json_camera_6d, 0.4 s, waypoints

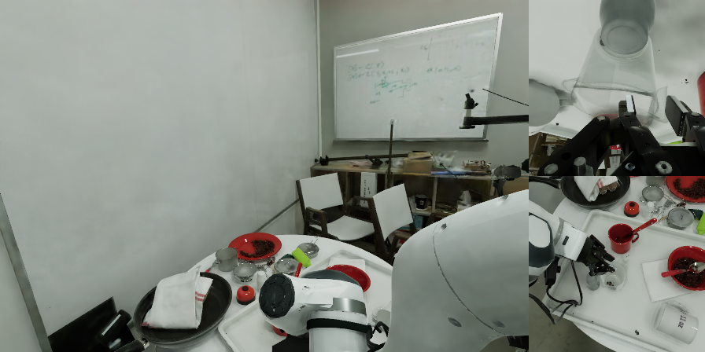R 143 397 674, 37 58 73, -91 6 41, 32. Camera 647, -6 -97 -24
{"arm": {"position": [0.143, 0.397, 0.674], "rotation": [-0.193, 0.813, -0.550, -0.909, 0.064, 0.413], "gripper": 0.032}}

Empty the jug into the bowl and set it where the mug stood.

{"arm": {"position": [0.140, 0.402, 0.676], "rotation": [-0.196, 0.812, -0.549, -0.911, 0.057, 0.409], "gripper": 0.032}}
